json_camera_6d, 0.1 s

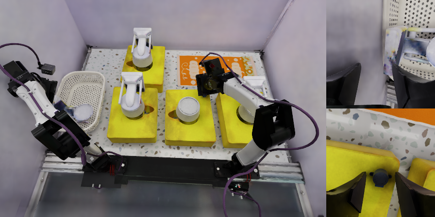R 210 -86 939, -9 -8 99, 98 -16 7, 50. L -531 -42 820, -32 -1 95, 93 18 32, 54. Camera 893, -1 -47 -88
{"right": {"position": [0.210, -0.086, 0.939], "rotation": [-0.158, -0.983, -0.093, 0.984, -0.165, 0.074], "gripper": 0.050}, "left": {"position": [-0.531, -0.042, 0.820], "rotation": [0.178, -0.983, 0.047, 0.931, 0.184, 0.316], "gripper": 0.054}}

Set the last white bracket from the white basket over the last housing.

{"right": {"position": [0.210, -0.086, 0.939], "rotation": [-0.158, -0.983, -0.093, 0.984, -0.165, 0.074], "gripper": 0.051}, "left": {"position": [-0.519, -0.036, 0.823], "rotation": [0.180, -0.982, 0.065, 0.942, 0.191, 0.275], "gripper": 0.055}}
